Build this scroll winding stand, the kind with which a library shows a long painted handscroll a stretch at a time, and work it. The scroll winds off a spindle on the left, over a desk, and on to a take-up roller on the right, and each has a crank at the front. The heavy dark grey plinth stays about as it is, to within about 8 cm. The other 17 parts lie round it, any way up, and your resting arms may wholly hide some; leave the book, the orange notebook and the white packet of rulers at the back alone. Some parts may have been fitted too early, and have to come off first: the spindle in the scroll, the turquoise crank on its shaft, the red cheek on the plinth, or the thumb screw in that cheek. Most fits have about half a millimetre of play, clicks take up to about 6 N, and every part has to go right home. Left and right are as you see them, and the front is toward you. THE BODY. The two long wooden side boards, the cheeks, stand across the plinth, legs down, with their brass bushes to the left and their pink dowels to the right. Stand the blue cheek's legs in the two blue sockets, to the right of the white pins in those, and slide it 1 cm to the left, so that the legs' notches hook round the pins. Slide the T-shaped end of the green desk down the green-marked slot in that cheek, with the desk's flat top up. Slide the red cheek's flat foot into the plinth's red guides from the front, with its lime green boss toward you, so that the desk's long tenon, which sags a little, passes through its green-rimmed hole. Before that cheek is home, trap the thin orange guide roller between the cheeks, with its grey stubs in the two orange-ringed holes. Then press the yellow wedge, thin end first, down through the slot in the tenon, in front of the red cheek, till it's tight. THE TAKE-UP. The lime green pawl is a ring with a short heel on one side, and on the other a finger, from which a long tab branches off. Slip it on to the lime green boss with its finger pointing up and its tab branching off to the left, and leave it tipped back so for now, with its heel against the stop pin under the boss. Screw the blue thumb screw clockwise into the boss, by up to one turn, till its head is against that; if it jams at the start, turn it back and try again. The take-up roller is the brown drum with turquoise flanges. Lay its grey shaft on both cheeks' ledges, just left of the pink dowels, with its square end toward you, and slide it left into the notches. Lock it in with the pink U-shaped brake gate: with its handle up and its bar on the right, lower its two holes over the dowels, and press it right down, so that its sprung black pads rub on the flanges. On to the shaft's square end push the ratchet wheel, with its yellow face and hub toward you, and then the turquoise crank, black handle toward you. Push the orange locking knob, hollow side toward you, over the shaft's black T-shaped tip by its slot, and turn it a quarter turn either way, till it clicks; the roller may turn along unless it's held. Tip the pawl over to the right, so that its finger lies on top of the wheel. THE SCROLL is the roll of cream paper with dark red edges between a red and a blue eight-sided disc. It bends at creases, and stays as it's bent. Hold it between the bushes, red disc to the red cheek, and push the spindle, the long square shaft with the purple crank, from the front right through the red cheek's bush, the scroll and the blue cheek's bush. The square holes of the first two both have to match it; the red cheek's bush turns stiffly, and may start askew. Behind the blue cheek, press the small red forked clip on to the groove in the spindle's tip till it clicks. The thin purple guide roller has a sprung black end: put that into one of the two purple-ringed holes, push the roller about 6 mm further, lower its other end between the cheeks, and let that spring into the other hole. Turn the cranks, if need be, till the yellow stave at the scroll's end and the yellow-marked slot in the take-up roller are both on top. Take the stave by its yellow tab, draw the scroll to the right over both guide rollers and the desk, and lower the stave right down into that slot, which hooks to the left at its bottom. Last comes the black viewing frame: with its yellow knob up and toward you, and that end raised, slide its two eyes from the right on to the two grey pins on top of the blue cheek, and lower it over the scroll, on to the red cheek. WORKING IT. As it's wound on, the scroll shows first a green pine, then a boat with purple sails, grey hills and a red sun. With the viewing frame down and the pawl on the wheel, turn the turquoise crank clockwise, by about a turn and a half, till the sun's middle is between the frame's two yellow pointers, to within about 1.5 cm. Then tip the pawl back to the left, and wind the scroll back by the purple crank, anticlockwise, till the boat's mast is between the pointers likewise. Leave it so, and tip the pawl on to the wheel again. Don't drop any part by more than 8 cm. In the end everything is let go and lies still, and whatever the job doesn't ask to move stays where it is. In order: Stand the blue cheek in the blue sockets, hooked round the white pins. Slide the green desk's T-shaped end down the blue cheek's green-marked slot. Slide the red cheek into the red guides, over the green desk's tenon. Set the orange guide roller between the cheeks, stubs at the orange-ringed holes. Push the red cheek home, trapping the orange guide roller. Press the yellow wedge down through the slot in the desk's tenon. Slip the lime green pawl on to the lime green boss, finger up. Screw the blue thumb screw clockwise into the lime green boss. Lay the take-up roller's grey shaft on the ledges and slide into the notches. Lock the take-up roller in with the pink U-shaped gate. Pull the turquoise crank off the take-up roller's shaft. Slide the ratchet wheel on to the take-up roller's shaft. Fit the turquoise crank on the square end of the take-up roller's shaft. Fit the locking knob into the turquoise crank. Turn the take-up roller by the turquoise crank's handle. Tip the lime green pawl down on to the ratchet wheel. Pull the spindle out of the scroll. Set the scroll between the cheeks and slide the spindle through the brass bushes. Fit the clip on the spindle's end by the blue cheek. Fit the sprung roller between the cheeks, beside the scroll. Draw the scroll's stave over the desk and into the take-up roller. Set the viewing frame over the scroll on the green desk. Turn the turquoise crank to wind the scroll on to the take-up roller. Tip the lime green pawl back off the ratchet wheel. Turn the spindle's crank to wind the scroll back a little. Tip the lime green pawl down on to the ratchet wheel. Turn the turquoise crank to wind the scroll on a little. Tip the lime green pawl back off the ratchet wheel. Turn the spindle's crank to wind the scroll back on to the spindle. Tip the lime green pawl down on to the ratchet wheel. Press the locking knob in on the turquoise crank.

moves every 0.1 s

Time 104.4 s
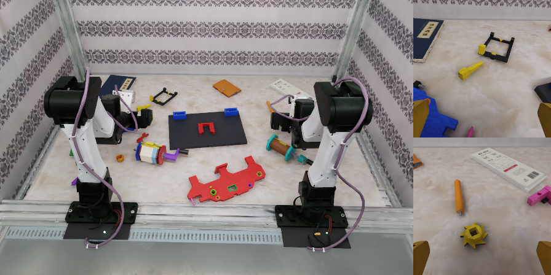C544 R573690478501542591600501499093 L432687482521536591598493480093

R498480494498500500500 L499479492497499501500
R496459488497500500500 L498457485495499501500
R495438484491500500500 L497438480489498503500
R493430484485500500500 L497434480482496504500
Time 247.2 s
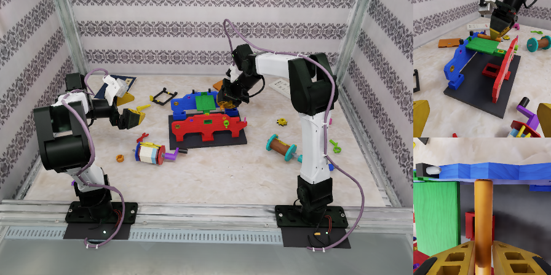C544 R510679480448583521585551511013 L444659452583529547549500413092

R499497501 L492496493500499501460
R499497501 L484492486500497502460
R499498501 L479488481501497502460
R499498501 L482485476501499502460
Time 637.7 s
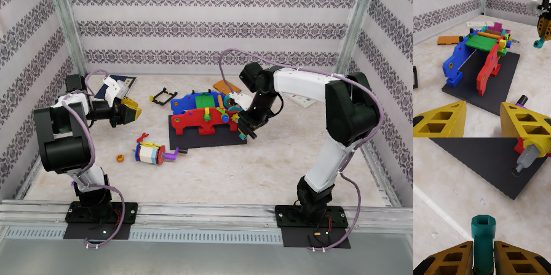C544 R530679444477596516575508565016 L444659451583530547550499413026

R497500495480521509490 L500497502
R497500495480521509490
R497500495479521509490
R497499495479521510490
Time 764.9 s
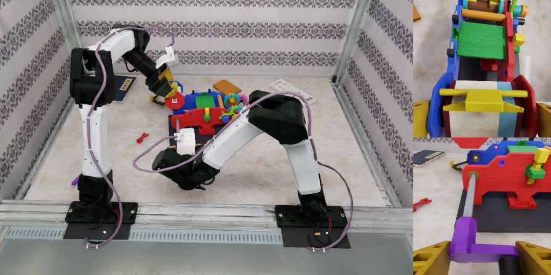C544 R480684434487528595599500513053 L469661480568573500513487402082

hold
hold
hold
hold
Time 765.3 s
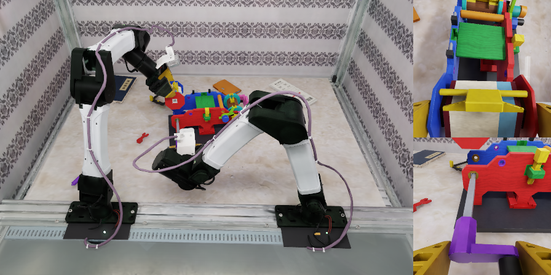C544 R480684434487528595599500513053 L469661480569573499513487402082

hold
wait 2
L502503502503501500490
L504506504504501499490
L503507503504501499490
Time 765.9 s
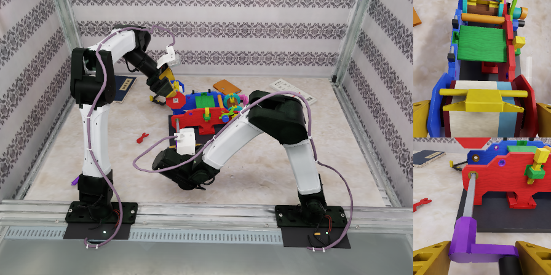C544 R480684434487528595599500513053 L470661480569572501512490401082

L502510502
L501511500502500500490
L500510498500500500490
L498511495498500501490
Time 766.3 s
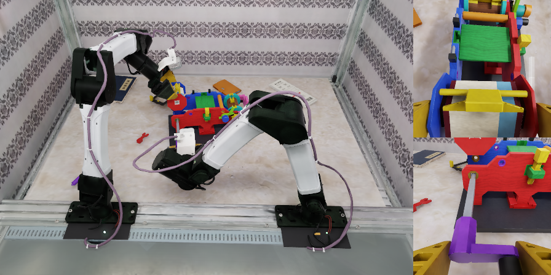C544 R480684434487528595599500513053 L471664481569572501511491401082

L497509493497499501490
L496510492496499501490
L496509493496499501490
L497505495
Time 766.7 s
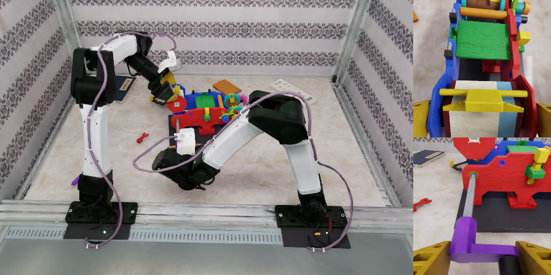C544 R480684434487528595599500513053 L471665480569572500511489401082

L497504495
L497505495
L497504495
L497503496
L498501498
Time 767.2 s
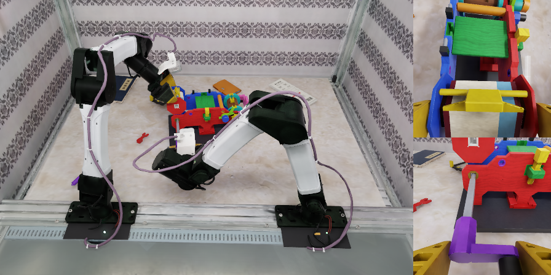C544 R480684434487528595599500513053 L470667479569572499511487401082

L498499499
L499498499
L499498499
L500498499
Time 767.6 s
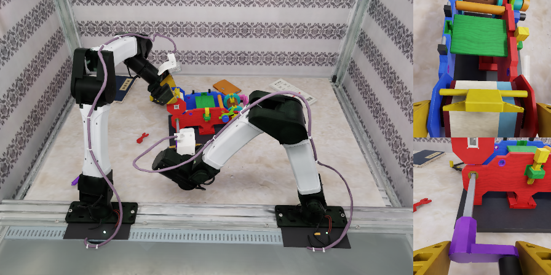C544 R480684434487528595599500513053 L470667479569572498511487402082

L500497500
L500496500
L499496501
L500496501
L500496500
L500496500
L500497501
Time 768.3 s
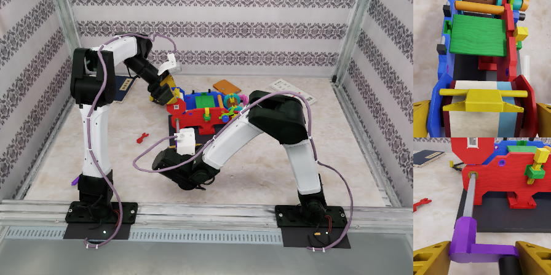C544 R480684434487528595599500513053 L470667479569572498511487401082

L500498501
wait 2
L498499507502500500490
L497497513504499500490
L498497516506499500490
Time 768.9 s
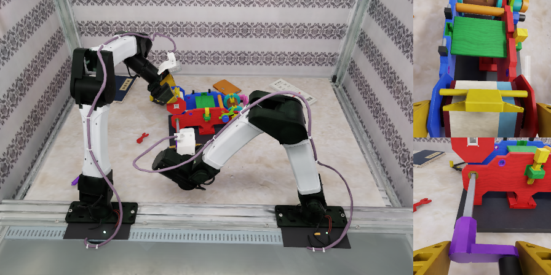C544 R480684434487528595599500513053 L470666479569572499511488401082

L497497518508499500490
L496500515506499501490
L496502512504499501490
L496504509503499501490
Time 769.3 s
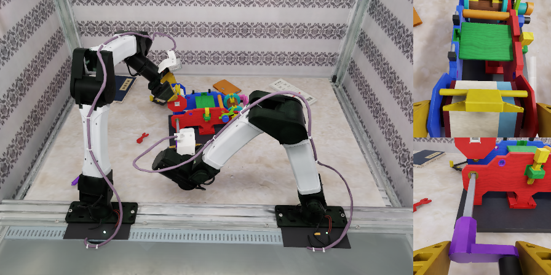C544 R480684434487528595599500513053 L471665481570572502511492401082

L496505508
L495507507503499502490
L495509505503499502490
L495511503503499502490
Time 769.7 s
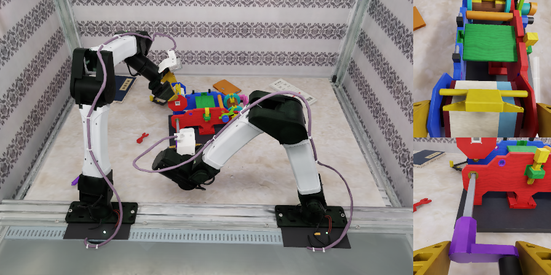C544 R480684434487528595599500513053 L471666482570571504511495401082

L495511500504499502490
L496510499504499502490
L496511497503499503490
L497513497502499503490
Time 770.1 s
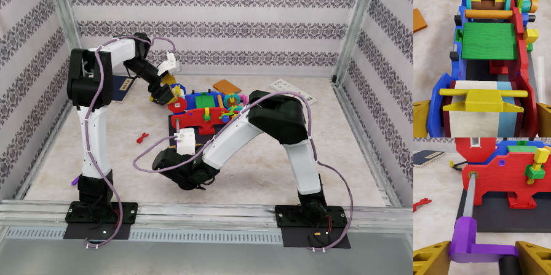C544 R480684434487528595599500513053 L471666481570571507511499401082

L497515496501499503490
L496514497499499504490
L496514498498498504490
L496513498497498504490
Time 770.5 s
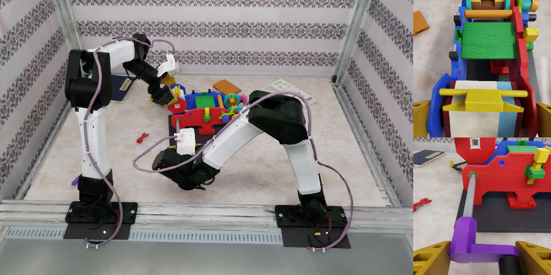C544 R480684434487528595599500513053 L471666481571570509511502401082

L496513498497498504490
L496513498497499504490
L496513498497499504490
L496513498497499504490
L496513498497499504490
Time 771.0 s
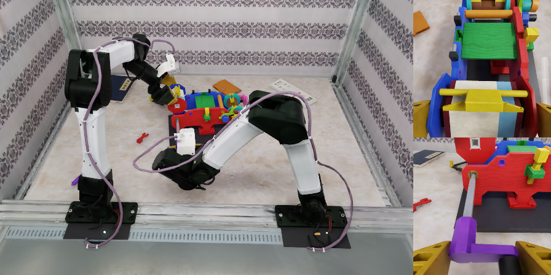C544 R480684434487528595599500513053 L471666481571570509511502401082

L496513499497499504490
L496512499497499504490
L497511499497499503490
L498506499498499503490
L498500499498499502490
L499495500499500501490
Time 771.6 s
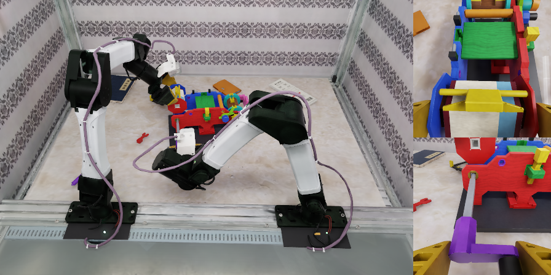C544 R480684434487528595599500513053 L471667481570571510511503401082

L499490500
L499485500500500500490
L500480500
L502481500
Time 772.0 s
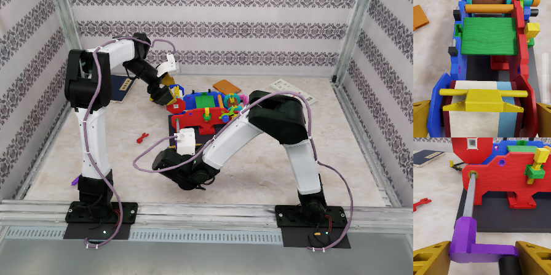C544 R480684434487528595599500513053 L470666480568573509512502401082

L503481501501501497490
L504482502502501496490
L505482503502501496490
L505482504503502495490
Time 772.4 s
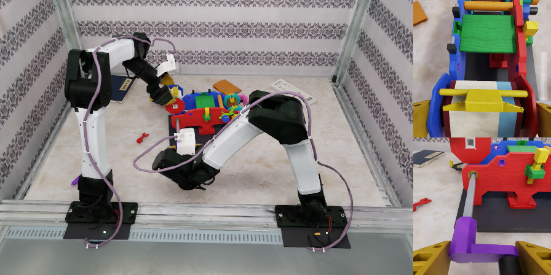C544 R480684434487528595599500513053 L469666480567574509513501401082

L506482504503502495490
L506485503503502495490
L505490500501502496490
L504494498500502496490
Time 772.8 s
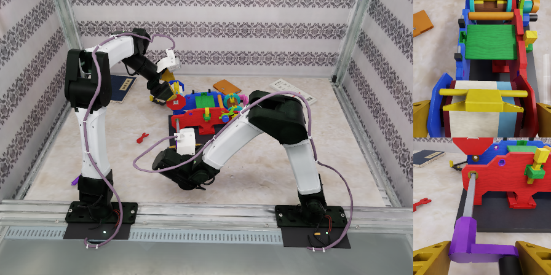C544 R480684434487528595599500513053 L470662481568572510512503401082

L503496499500501497490
L502498499
hold
hold
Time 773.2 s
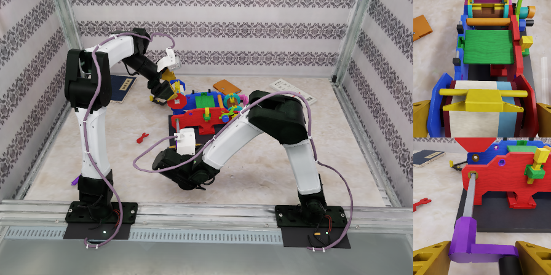C544 R480684434487528595599500513053 L471662481570571509512502401082

hold
hold
L498504496494500501490
L497506491489500502490
L497507491488500502490
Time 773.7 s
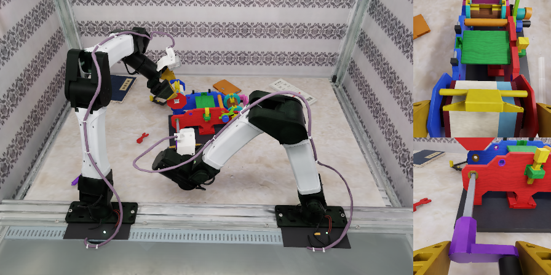C544 R480684434487528595599500513053 L471660480570571507511499401082

L498510496489500502490
L499513501489500502490
L499512503491500501490
L499513501494500501490
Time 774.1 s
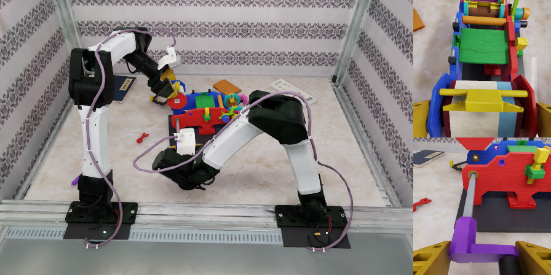C544 R480684434487528595599500513053 L471661480569572503511493401082

L498515497495500501490
L497517496495500501490
L497517496495500501490
L497516496495500501490
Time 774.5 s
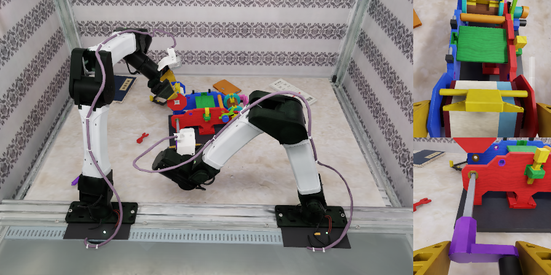C544 R480684434487528595599500513053 L471662480569572502511492401082

L498514498496500501490
L498513498496500501490
L498513498496500501490
L498513498496500501490
L498513498497500501490
L498511499
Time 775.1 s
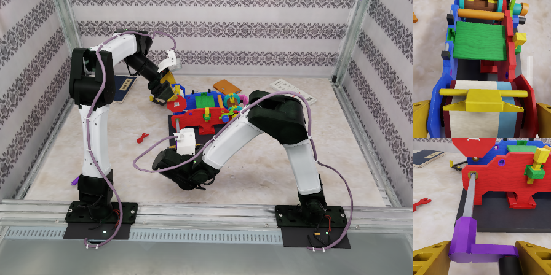C544 R480684434487528595599500513053 L471665479569572500512489401082

L498507500
L499502502
L499500502
L499500502
L499500502
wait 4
L499500506502500500490
L498499512504500500490
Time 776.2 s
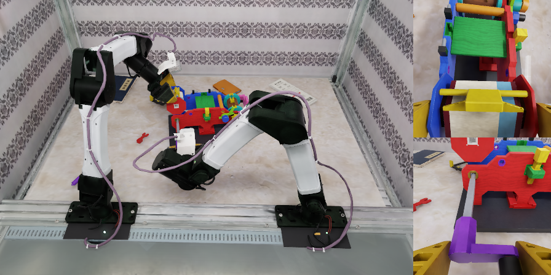C544 R480684434487528595599500513053 L470666479569573499511488401082

L497499515505500500490
L498496517507500500490
L500492515508500500490
L500492512507500500490
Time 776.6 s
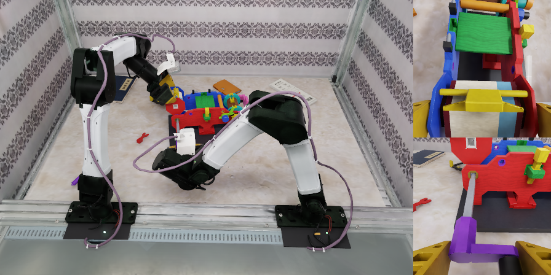C544 R480684434487528595599500513053 L469667480569572499512488401082

L500494512507500501490
L501496512507500501490
L501497511508500501490
L501498511509500501490
L501500509510500501490
L501500508511500501490
L501500506511500502490
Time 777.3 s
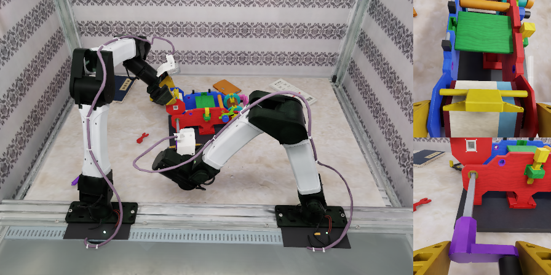C544 R480684434487528595599500513053 L469669480570572501512490401082

L501501505511500502490
L502503504510500502490
L502504502508500503490
L502500503508499503490
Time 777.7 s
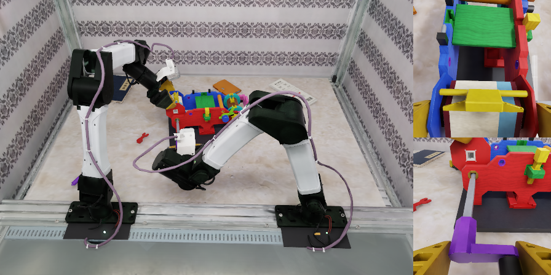C544 R480684434487528595599500513053 L469672479570572503512493401082

L501493504507499503490
L501491504507499503490
L501489504507499502490
L502489504507499502490
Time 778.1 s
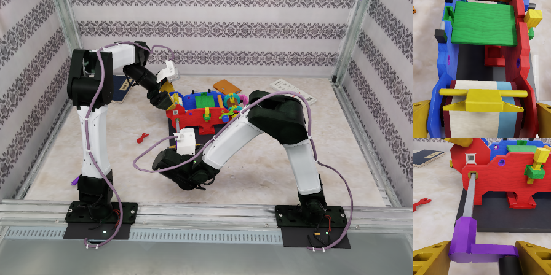C544 R480684434487528595599500513053 L469673479569572503512493401082

L502488504507499503490
L501488505506499502490
L501488505505499501490
L501490505504500499490
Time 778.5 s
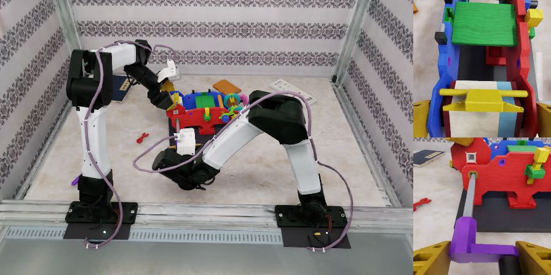C544 R480684434487528595599500513053 L469672479567574506512496401082

L501492505504500499490
L501494504503500499490
L501494504503500499490
L501495504
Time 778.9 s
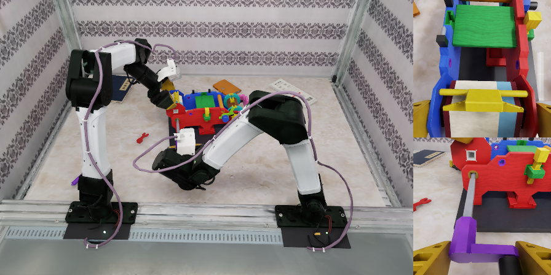C544 R480684434487528595599500513053 L469671479567574506512497401082

L501496504
L501497504
L501497504
L501497504
L502497503
L502497503
L501497503
L501497504
L501497503
L501497503
L501498503
L501498503
L502504506504500499490
L503509509505500498490
L503510510506500498490
L503515509505500498490
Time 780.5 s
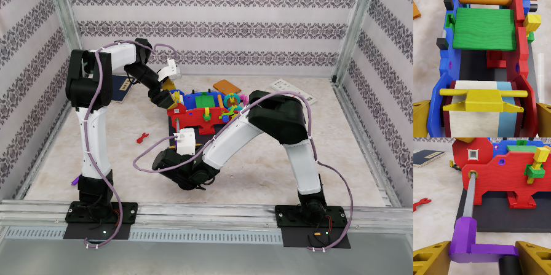C544 R480684434487528595599500513053 L470671479568573507512498401082

L502518508505500499490
L501520507504500499490
L499521505503500501490
L497521503
